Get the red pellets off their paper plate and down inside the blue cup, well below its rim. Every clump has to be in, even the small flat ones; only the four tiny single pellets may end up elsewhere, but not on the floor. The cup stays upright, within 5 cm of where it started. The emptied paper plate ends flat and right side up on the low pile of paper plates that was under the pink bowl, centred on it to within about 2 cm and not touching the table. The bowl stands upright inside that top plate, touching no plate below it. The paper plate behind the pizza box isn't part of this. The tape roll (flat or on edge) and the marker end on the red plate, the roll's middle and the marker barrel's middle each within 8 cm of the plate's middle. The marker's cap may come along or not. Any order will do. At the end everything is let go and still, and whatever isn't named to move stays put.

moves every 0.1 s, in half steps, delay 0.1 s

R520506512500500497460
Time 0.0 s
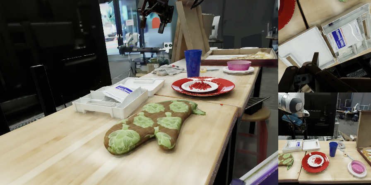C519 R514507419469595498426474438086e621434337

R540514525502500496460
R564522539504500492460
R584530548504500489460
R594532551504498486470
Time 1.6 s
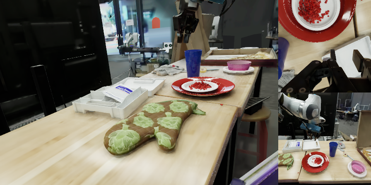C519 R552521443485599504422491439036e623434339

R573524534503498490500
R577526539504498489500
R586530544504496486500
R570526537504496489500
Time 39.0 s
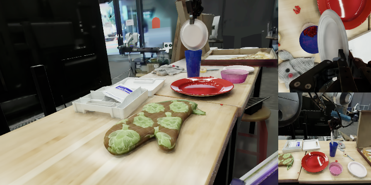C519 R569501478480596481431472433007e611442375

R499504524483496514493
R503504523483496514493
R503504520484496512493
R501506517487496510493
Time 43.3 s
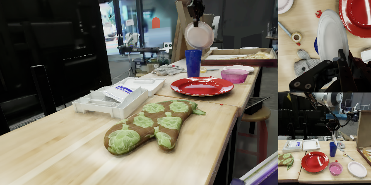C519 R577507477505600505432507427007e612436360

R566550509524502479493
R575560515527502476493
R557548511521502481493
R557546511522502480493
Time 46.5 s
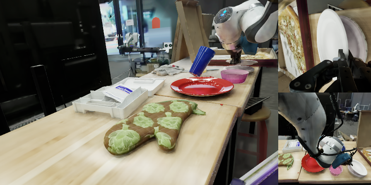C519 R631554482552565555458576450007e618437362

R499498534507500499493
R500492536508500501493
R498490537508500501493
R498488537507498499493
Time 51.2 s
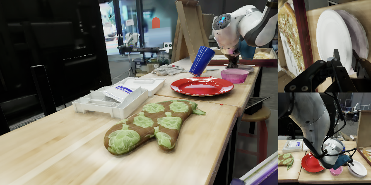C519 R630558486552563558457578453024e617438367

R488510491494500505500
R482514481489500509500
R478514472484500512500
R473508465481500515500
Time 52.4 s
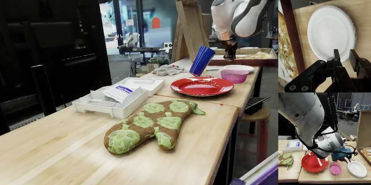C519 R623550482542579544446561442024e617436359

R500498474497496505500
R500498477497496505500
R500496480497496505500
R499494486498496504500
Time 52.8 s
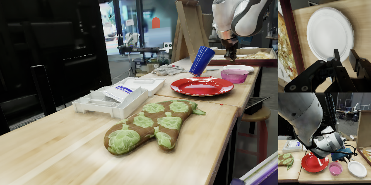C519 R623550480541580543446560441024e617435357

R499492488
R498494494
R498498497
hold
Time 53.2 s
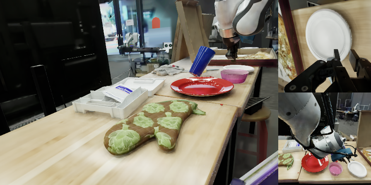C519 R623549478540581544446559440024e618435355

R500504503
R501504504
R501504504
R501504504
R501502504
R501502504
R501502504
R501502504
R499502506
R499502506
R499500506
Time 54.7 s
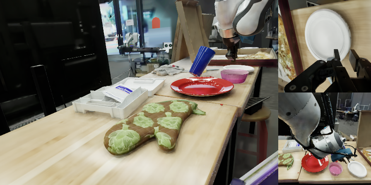C519 R623549478539581543446559440024e618435355

hold
hold
hold
R485498478495504507512
R472496458490506510512
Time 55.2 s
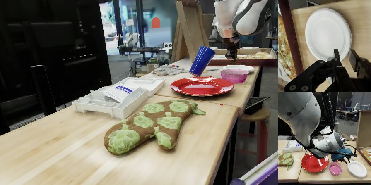C519 R623550479539581543445558440026e618435355

R455494433485508517509
R446490412482508516500
R447486394480510516500
R464486409485508510500
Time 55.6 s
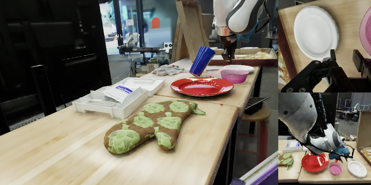C519 R614550471532588535436547439036e617435350

R466486405483508511500
R463488402481508512500
R457490394480510516500
R465490408484506512500
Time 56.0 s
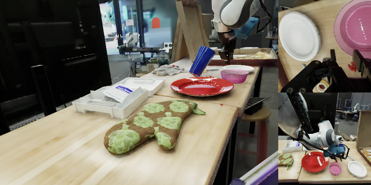C519 R608549463527592528431539439036e618434344

R469490412484506512500
R474492416486506511500
R475494420485506510500
R479496428486504508500
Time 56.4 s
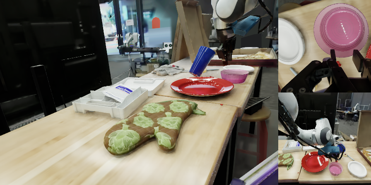C519 R603548455522595521427531439036e619434339

R482496435488504507500
R488498443489502506500
R494498451491502505500
R498504458492500503500
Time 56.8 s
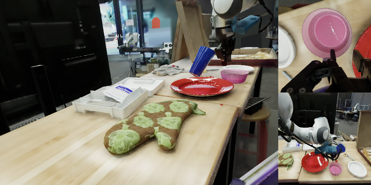C519 R599548450519597518425526440036e620434336

R500508462492500503500
R502514463494500502500
R500516464494500502500
R500516467
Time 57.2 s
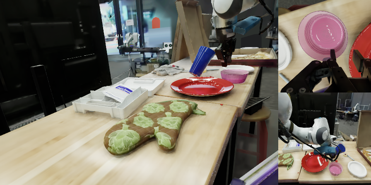C519 R599549448519597516424525439036e620434335

R498512471
R499508476
R498506478
R497504480
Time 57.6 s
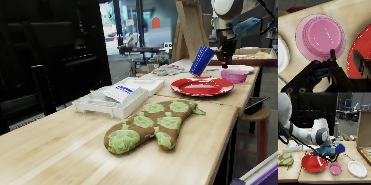C519 R599550447519597515425524439036e620434335

R498504481
R499502483
R502498486
R501496492
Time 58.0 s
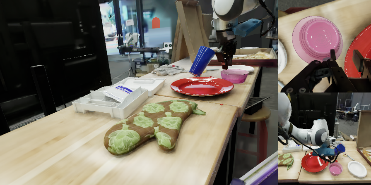C519 R599551445518597514424523439036e621434334

R501496494
hold
hold
hold
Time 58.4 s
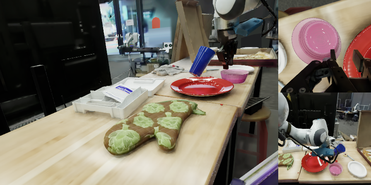C519 R599550444518597515424523439036e621434333

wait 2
R504518505
R506536508
R506534508
R507542512
R508542517
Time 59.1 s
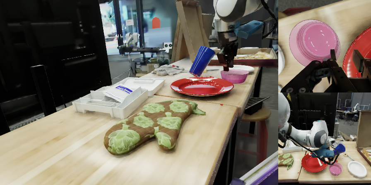C519 R599554444517598514424522439036e621434336

R511542517
R512538519
R514534517
R516528518
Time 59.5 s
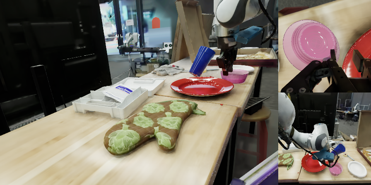C519 R599559444516598513424520438036e620434339

R515526516
R515526516
R515526516
R514520514
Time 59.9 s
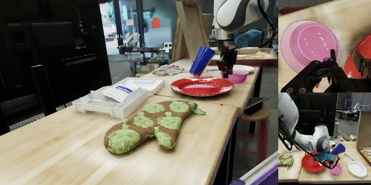C519 R600561445516598513424520438036e619434341

R513514513
R510510513502504496464
R510506513503504498464
R510506513503504498467
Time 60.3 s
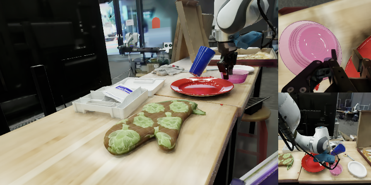C519 R600563445516598513424520438024e619434343

R510506513503504498476
R509506511502502496485
R505504509502502496495
R502504506
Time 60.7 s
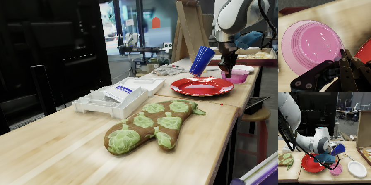C519 R601563446517598514424522439003e619434343

R501504504
R500504503
R500504503
R498504501
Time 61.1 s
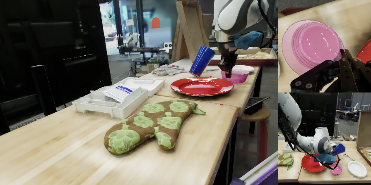C519 R601563447518597514424523440003e619434343

R498504501
R499504498
R499504498
R499504498
R499504498
R499504498
R499504498
R499504498
R499504498
R499504498
R499482498
R499460498
R505432509
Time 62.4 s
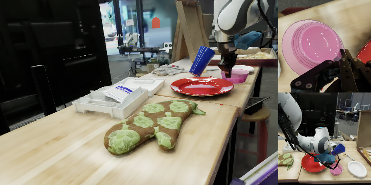C519 R602562447518597515424523440003e619434343

R514408517
R527416537
R538434551
R545458561495496504497
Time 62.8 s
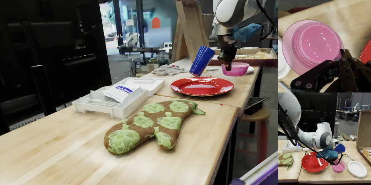C519 R605553453520597516423525441003e619434343

R548476567494496505497
R547486572492496503497
R543490578492496503497
R542492582494496505497
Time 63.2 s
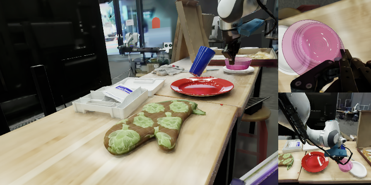C519 R614551464520597516423525441003e619434349

R541490585495496504497
R542490586495496504497
R541490587495496504497
R537492583495496504497
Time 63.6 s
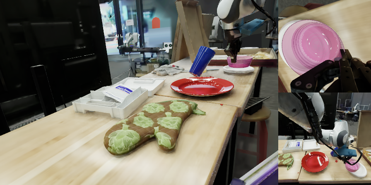C519 R623551477520597515423525441003e618436361

R531492575495496504497
R519492554495496504497
R508502537497496505497
R500510523497496505497
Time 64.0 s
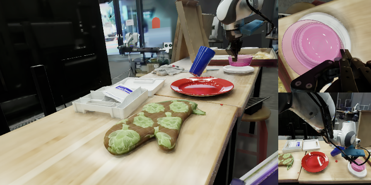C519 R628553485520597515423525441003e618439369

R496514514497496505497
R494512512497496505497
R491508512499496506497
R490504510499494506497
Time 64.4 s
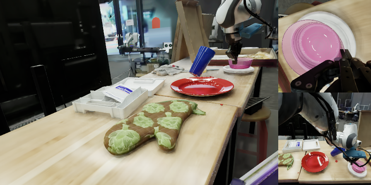C519 R628557486520597513423524441003e617440372

R491502507502494506497
R489502506502494506497
R490502503502496506497
R490502500499496506497
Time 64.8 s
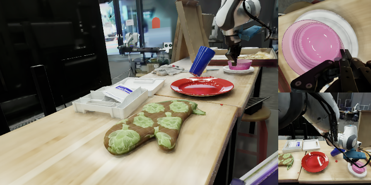C519 R628559487520597514423524441003e617441374

R489502499499496506497
R489502499499496506497
R489502499499496506497
R489502499499496506497
R489502499499496506497
R489502499499496506497
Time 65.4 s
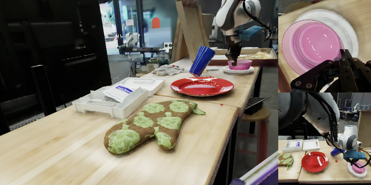C519 R628559487520597514423524441003e617441374

R489502499
R489502499
R489502499
R489502499
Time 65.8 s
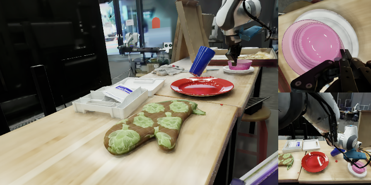C519 R628559487519597514423524440003e617441374

R489484499
R489464499
R486470496
R484478492
R483482488
R483488488
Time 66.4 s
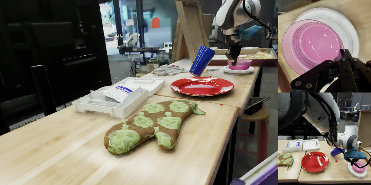C519 R628559488519597514423524440003e617441374

R483494488
R483500488
R483504488
R483502488
R483502488
R483502488
R483502488
R483502488
R484502490
R484502490
R483502488
R484502490
R484484490
R483466488
R483472488
R483478488
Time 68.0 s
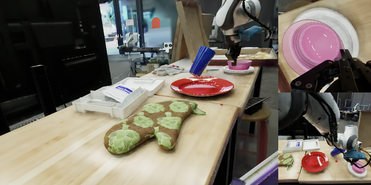C519 R627559488519597514423523440003e617441374

R487486487
R490492487
R493498488
R491502489
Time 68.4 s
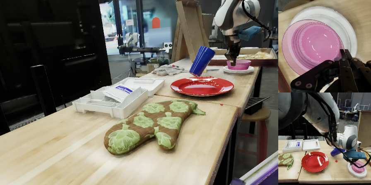C519 R627559488518597514423523440003e617441374

R493502491
R493502491
R493502491
R493502491
R493502491
R493502491
R493502491
R493502491
R493502491500498503524
R493502491500498503524
R493500491498498501523
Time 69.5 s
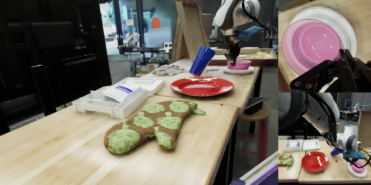C519 R627560487518597513423522440014e617441374

R495494497500498500514
R498488501503498500505
R500486503
R503488500
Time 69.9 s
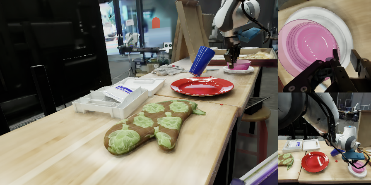C519 R626561487517597514424522439028e617441374

R500490497
R500492497
R499496496
R499498496
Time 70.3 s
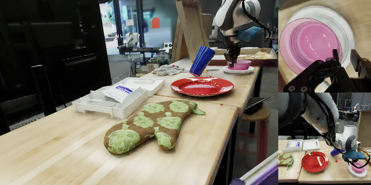C519 R626559487517597515424523439028e617440373

R499500496
R495480494
R493458491
R480428490497506500540
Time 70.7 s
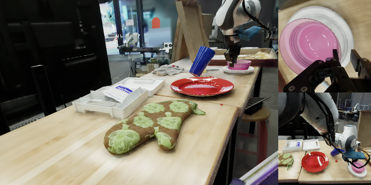C519 R626558487517597515424523439028e617440371

R469406486494510502540
R446414499491524505540
R427430514489538506540
R415458528488548507540
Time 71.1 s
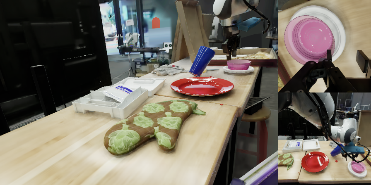C519 R620546485515598512420519444056e617438367

R411480539486552508531
R412496547485554507522
R415502554485554507514
R415504557484554505505
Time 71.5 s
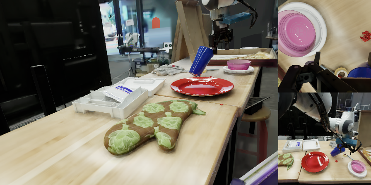C519 R606541487511599504408512463088e614440371

R413504558485556507500
R412502557485556507500
R415502554485554507500
R439504545487542503500
